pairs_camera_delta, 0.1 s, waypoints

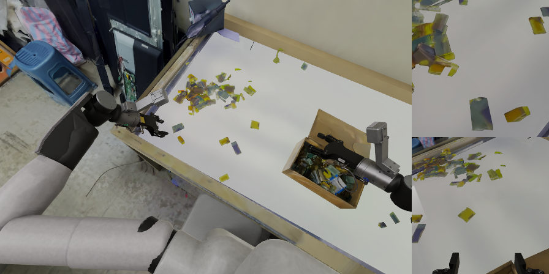R 368 13 643, -53 -47 70, 84 -41 36, 65. L -172 -39 757, 47 16 87, 32 89 -34, 49. Camera 747, 1 -35 -94

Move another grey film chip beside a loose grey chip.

R: position x=-132 y=-41 z=+10 rotation rx=-1.7 ry=-3.7 rz=-2.9 | L: position x=+0 y=+0 z=+0 rotation rx=+0.2 ry=+0.3 rz=+0.1 grip=+1
